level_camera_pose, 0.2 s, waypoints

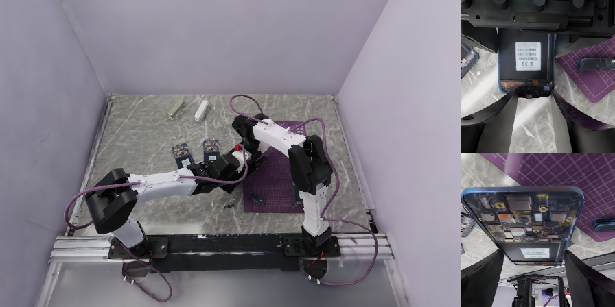R 58 890 462, -9 99 -12, 73 -1 -69, 72. L 24 863 410, 45 73 51, 75 0 -66, 41. Camera 954, 2 85 52, 100 -3 0
R514723365491599488573499431072 L506716352545573551575500434041

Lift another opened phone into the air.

R514723365491599488573499431031 L505718353545574550575501433036
